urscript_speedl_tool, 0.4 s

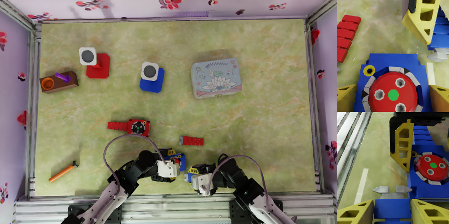R 86 825 -173, -83 55 -6, -11 -4 99, 35. L 24 839 -123, 80 59 7, 9 -1 -100, 66. Camera 862, 0 100 9, 100 0 0

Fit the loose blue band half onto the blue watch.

speedl(in_tool([-0.001, 0.001, -0.001, 0.00, 0.00, 0.00]), a=5) # right
rq_move(200) # right
speedl(in_tool([0.000, 0.000, 0.000, 0.00, 0.00, 0.00]), a=5) # left
rq_move(113) # left
